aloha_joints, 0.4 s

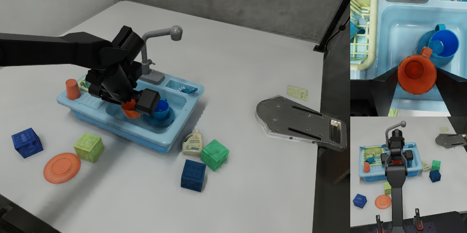R joints -6 149 122 -41 -4 -8, 576 -53 108, 37 3 -93, 4 -100 -1, 52. Camera 204 -360 569, 62 28 -73, 43 -90 2
[-0.113, 2.608, 2.127, -0.719, -0.072, -0.138, 0.60]

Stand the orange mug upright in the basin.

[-0.112, 2.619, 2.110, -0.690, -0.071, -0.138, 0.53]
